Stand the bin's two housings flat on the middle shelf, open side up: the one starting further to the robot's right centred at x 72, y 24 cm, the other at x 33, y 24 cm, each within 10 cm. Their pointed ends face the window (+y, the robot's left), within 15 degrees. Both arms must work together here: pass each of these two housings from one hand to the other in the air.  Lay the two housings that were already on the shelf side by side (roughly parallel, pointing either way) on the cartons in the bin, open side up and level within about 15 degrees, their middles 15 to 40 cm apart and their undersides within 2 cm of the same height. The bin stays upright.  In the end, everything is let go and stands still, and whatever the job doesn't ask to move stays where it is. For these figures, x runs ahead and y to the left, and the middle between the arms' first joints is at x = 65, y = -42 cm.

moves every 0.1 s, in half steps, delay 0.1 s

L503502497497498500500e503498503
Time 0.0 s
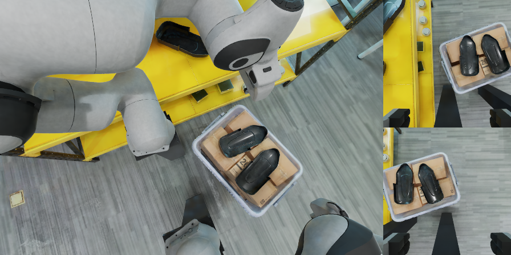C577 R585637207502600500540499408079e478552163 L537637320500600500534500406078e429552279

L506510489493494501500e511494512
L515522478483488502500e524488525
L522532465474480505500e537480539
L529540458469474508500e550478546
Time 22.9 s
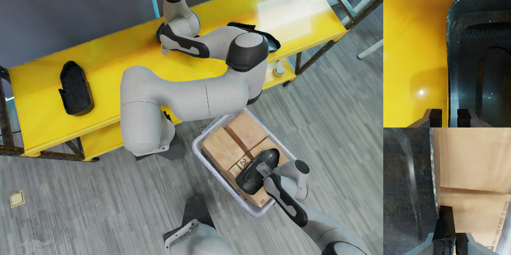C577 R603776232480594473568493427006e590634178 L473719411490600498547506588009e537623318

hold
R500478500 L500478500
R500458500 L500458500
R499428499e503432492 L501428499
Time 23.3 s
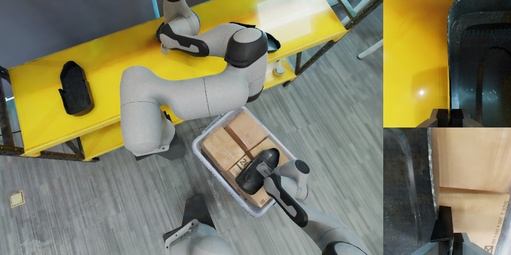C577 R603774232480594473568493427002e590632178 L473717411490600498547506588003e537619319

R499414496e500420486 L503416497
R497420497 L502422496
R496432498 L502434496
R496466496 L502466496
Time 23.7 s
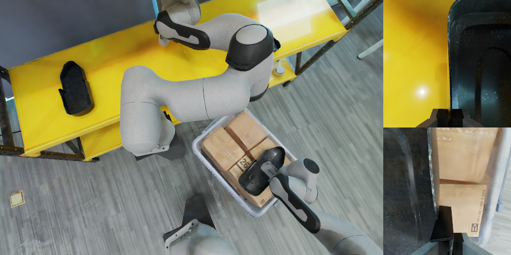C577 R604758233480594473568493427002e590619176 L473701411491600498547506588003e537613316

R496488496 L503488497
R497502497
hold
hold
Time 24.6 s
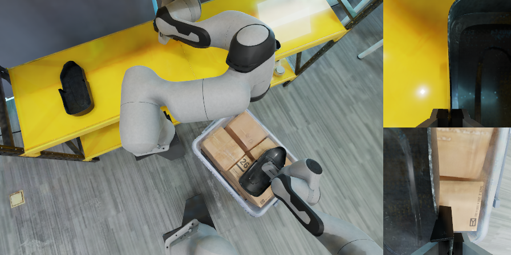C577 R603756232480594473568493427002e589615174 L474699411491600498547506588003e537610313

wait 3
R490478484500504500498 L526498481500512500497
R484458469500506500498 L549496461500524500497
R474430450500510500498 L585492432500536500497
R470422446500514500498 L598490420501544501497
R466418441500514500498 L606494415500548500497
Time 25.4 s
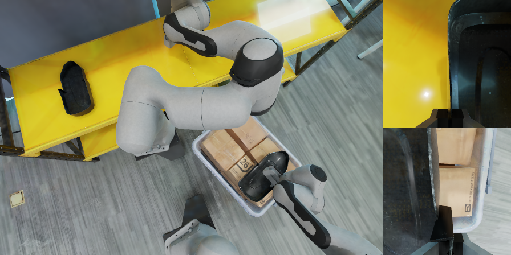C577 R600746225478594474563493423002e587606169 L486698402490600500565507576003e539608300

R467418443501514499498 L602498416500548500497
R469418444501514499498 L599504419500548500497
R467420446500512500498 L599508421500550500497
R470428451501512501498 L602516419499550501497
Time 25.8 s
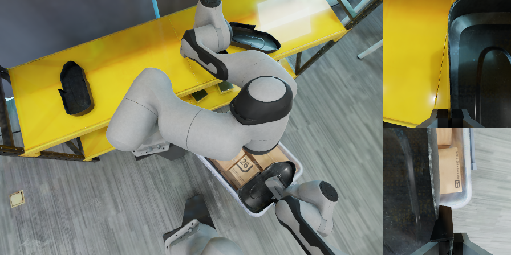C577 R593729212476594476555493417002e578588158 L509698384491600503588507547003e537604274

R474434456501510501498 L601518420499550501497
R481446463500508500498 L601524423500550500497
R484456471500506500498 L599530424500550500497
R492476491 L595542423500550500497
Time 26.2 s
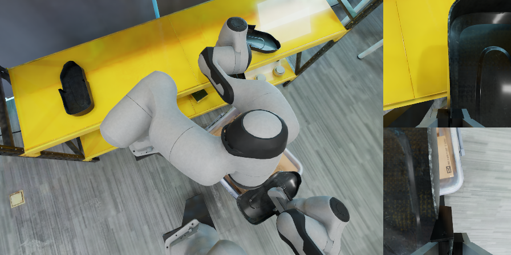C577 R589717203474594478549493413002e567575153 L531702367492600505599508510003e530603256

R499492499 L591548421499550501497
R503502503 L580558418499548501497
R503502503 L574566415500548500497
R503502503 L558578414501546501497
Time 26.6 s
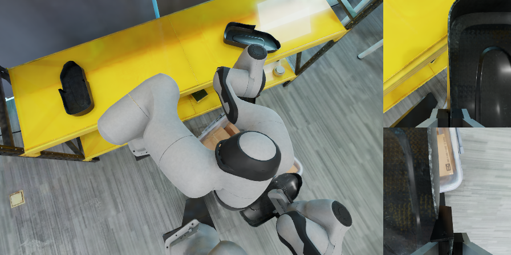C577 R588715202473594479548494412002e565572152 L550712349493600507596508472003e524606245

L549586412501544501497
L537592415500540500497
L530596416500538500497
L522600418500536500497
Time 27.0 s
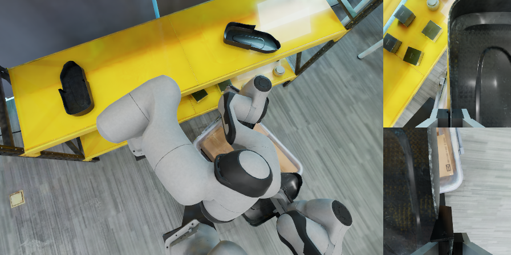C577 R588715202474594479548494413002e565573152 L559730330495599509582509443003e520615237

L522602418501536499497
L516600435501530499497
L512598452500524500497
L510590473500516500497
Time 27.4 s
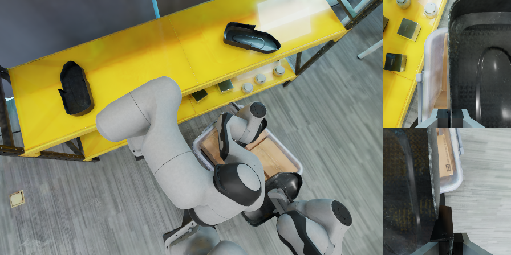C577 R588715202474594479548494413002e565573152 L562751314497599510565510425003e516627232

L510584485500510500497
L506570494500506500497
L503560497499504499497e528524532
L503540500e533504535
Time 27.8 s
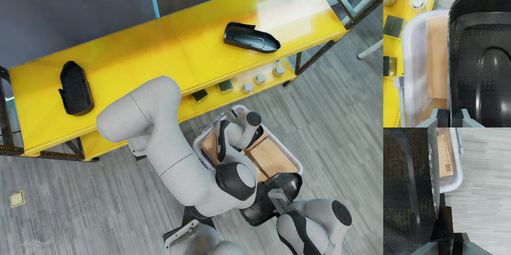C577 R588715202474594479548494413002e565573152 L563767311497599511559510420003e517639234

L504530499
L506512500
L499506499
L499502496
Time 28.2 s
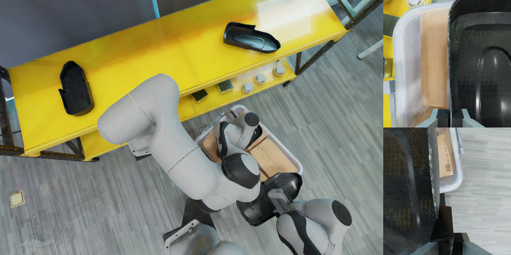C577 R588715202474594479548494413002e565573152 L563772311498599510559509420003e521640239

hold
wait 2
L499498499500502500527
L499496499500502500527
L500464494500500500523e511456503
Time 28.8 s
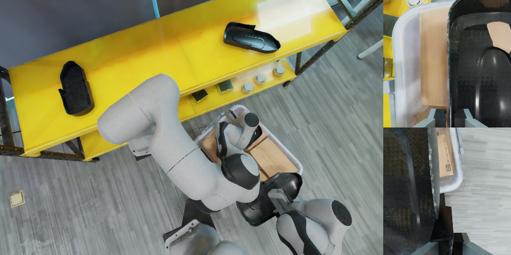C577 R588715202474594479548494413002e565573152 L563772311498599510559510420017e521639238

L502436493e510430499
L500394489499496501500
L497376489497492503500
L487382490494466506500
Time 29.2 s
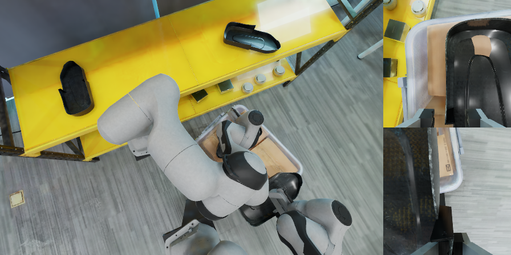C577 R588715202474594479548494413002e565573152 L564756310498599510561509421030e521625238

L485398493490444507500
L483428505490438507500
L486442508489436505500
L484450504489434503500
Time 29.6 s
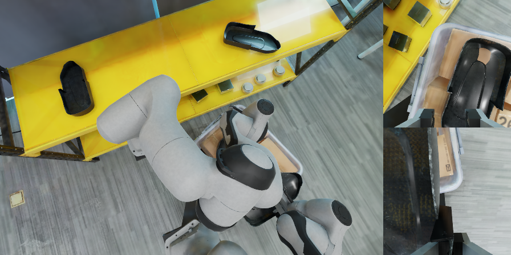C577 R588715202474594479548494413002e565573152 L562737309493600502587507451030e519606239

L486448503487434501500
R492508530500508500498 L486444503489436500500
R485516559500514500498 L484446504489436500500e486446517
R471524600501522501498 L486446503489434497500
